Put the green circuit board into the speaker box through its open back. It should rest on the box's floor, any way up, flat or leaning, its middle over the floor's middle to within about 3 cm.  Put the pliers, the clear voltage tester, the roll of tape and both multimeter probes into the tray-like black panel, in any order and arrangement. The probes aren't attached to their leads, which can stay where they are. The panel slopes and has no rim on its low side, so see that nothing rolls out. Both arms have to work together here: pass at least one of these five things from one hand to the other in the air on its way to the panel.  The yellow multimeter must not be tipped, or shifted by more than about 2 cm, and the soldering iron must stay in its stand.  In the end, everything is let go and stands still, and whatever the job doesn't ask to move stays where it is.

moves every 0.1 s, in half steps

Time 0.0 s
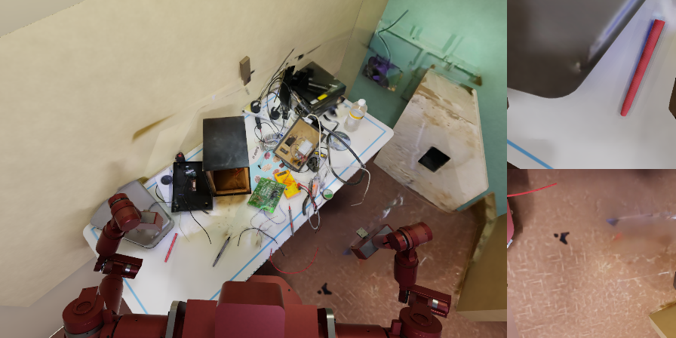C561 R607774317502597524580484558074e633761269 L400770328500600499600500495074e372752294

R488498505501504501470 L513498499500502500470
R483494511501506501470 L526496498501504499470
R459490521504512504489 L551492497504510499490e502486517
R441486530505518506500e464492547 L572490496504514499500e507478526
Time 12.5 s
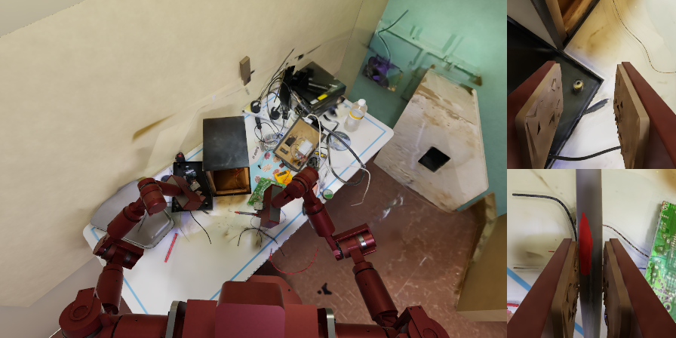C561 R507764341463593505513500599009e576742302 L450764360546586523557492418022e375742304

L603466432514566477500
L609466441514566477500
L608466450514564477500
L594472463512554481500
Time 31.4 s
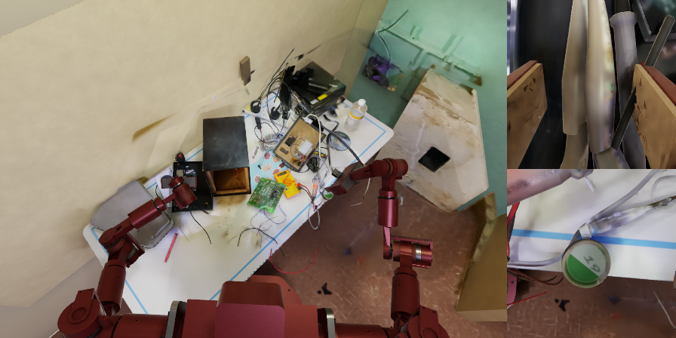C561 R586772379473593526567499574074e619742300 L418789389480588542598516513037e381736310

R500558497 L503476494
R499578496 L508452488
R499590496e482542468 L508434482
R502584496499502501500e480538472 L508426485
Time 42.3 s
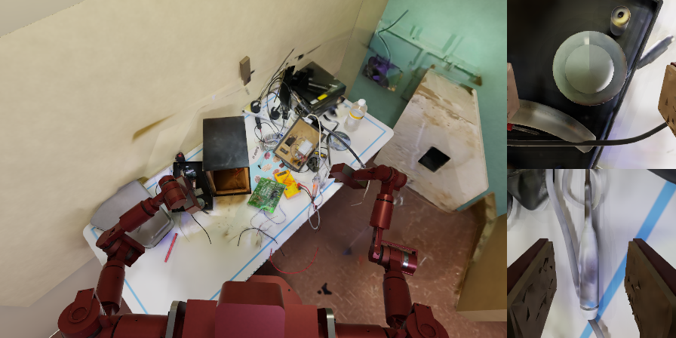C561 R591787392465586536582547468029e609746299 L439781363515597516545508411064e378737309

R462562494 L493422495
R475542496 L496442498
R483528499 L499462499
R492514500 L499482499
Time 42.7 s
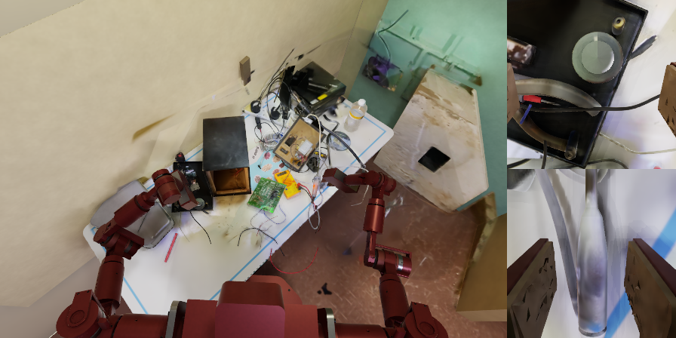C561 R586795392464586536582547468029e606750296 L438770363515597517545508411064e378732312

R497504500 L499494499
hold
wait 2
R500502500500500500493
R499504501500500500493
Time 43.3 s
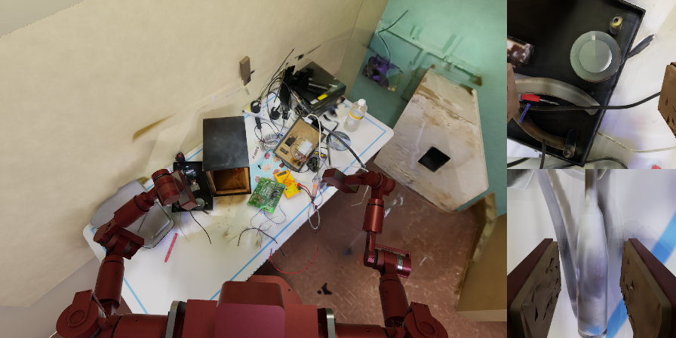C561 R585795392465586536582547468024e606750296 L438770363515597517545508411064e378732312

hold
R497504500
R497504500
hold
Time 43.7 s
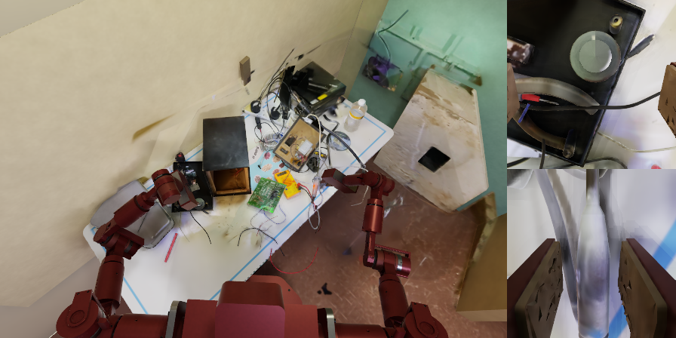C561 R585796392465586536582547468023e606750296 L438770363515597517545508411064e378732312

R500504500
R500506500
R499504501
R499502501
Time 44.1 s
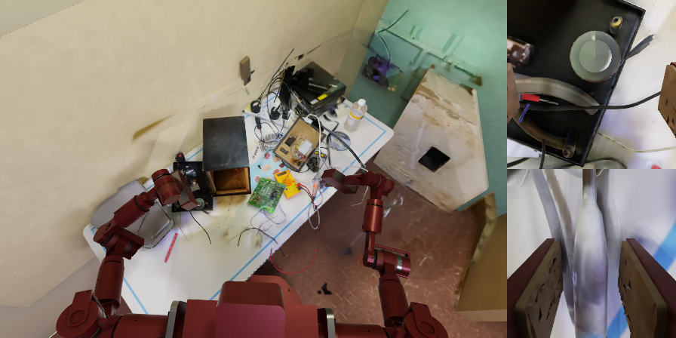C561 R585797392465586536582547468023e606750296 L438770363515597517545508411064e378732312

R497504500
R497504500
R499504501
R499504501
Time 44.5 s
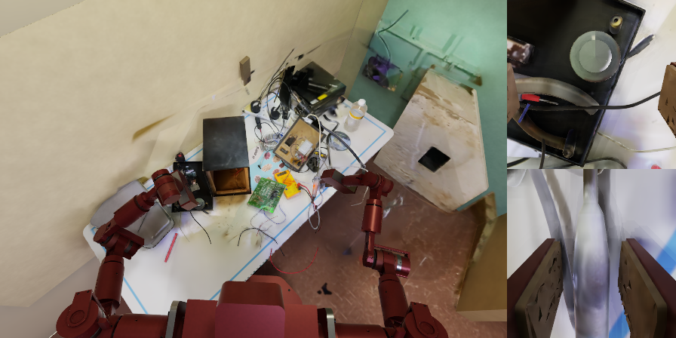C561 R584797392465586536582547468023e605750296 L438770363515597517545508411064e378732312

hold
R500500500
hold
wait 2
R500502500500500500477 L500500500500500500473
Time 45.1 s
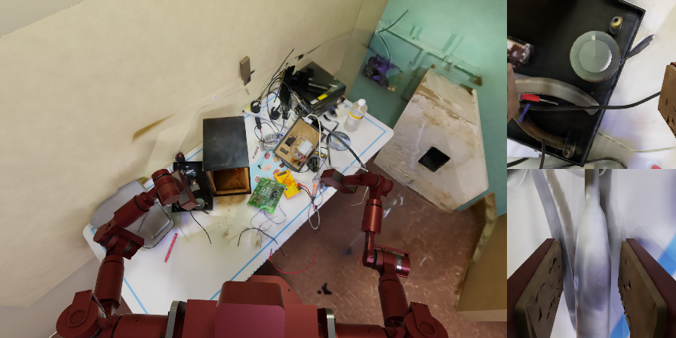C561 R584797392465586536582547468019e605750296 L438770363515597517545508411055e378732312

R499502501500500500477 L501502501500500500473
R499502501500500500486 L504500499499496496490
R500500500500500500486 L510496496497494494500
R504488499500500500486 L519494491495488488500
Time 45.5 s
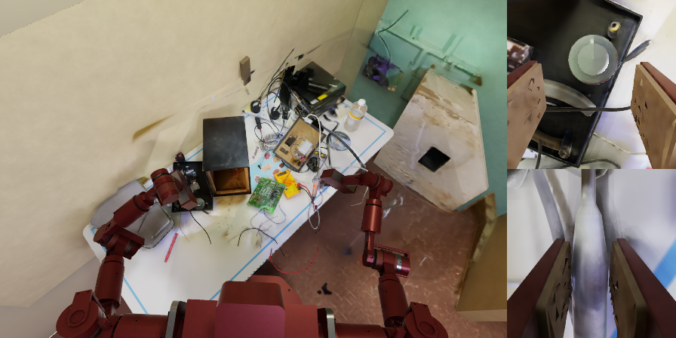C561 R584797392464586536582547468015e606750296 L439769363518597516549506413038e378732312

R509476498 L527492488491484484500
R511452485500500508490 L536490483488480478500
R512432475499500517490 L545486481487474474500
R509422465499500525490 L551486478484470471500
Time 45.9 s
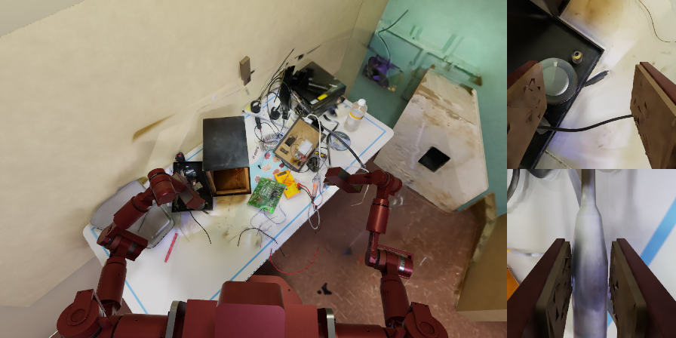C561 R585786388457583535578554469015e608750296 L448766359532594512564489424038e379736310

R503416456499500531490 L558484477484468468500
R474424451499500531490 L559482476483468467500
R447432451499500531490 L556484476483468467500
R417444451500498530490 L556484476483466467500
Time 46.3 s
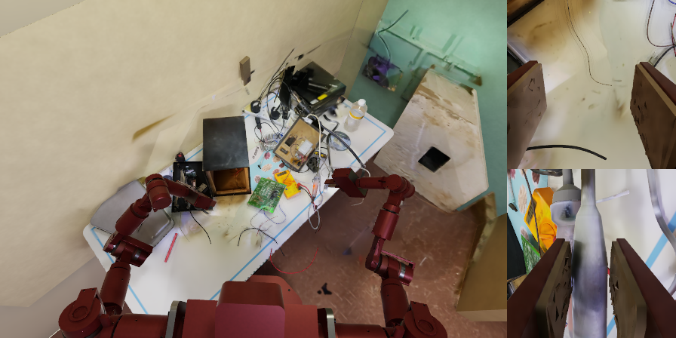C561 R579770378439572535564570468015e607753292 L460762354551585512575463445038e382744306

R399454452500498527490 L558484477483466467500
R386466452499498525490 L558482477483466467500
R383472458499500523490 L558482477483466467500
R379478459498500521490 L556484478483466467500
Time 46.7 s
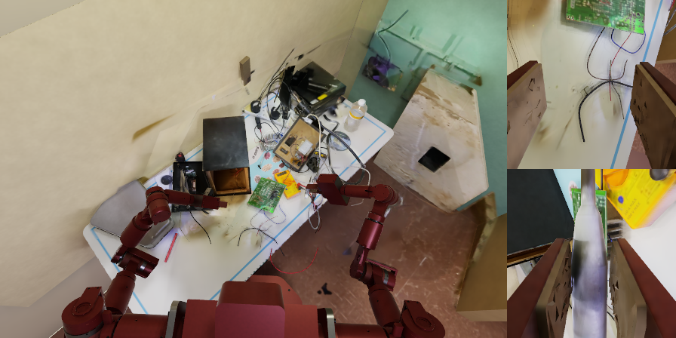C561 R558763370429561534553579468015e596758287 L471759350565574517574442468038e385752299

R379480459499498520490 L555484477483466467500
R379484462499498520490 L556484476485468465500
R377486463499500520490 L556484476485468465500
R378492465499500520490 L551486478484468471500e560548432
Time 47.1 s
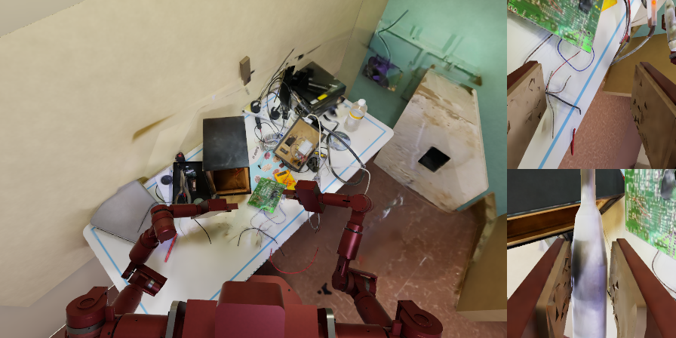C561 R530759361419549533539586468015e578763278 L484755345577557528560420497038e394764286

R380500466499498517490 L546486479486472472500e562542432
R396508476498498513490 L539488483490478477500
R413512482498500510490 L532492487491482481500
R440510490500500506490e497512479 L522494491493488487500
